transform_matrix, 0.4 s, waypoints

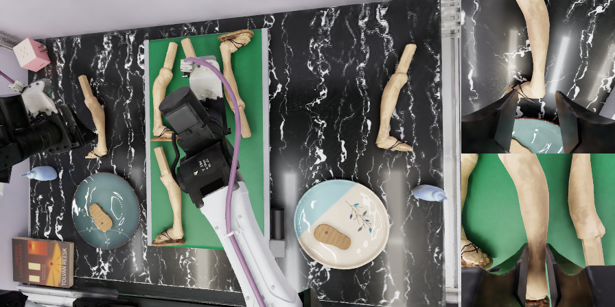R 536 -26 104, 57 23 -78, 11 -97 -21, 20. L 495 308 92, 35 6 -94, 18 -98 0, 47. Camera 453 -198 705, -1 20 -98, -1 -98 -20
right matrix: 0.811 0.108 0.575 0.536 -0.035 -0.972 0.232 -0.026 0.584 -0.208 -0.785 0.104; gripper: 0.020
left matrix: 0.921 0.178 0.347 0.495 0.167 -0.984 0.063 0.308 0.352 0.000 -0.936 0.092; gripper: 0.047

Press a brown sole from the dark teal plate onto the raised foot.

right matrix: 0.804 0.095 0.586 0.545 -0.053 -0.972 0.230 -0.023 0.592 -0.217 -0.777 0.084; gripper: 0.000
left gripper: 0.046
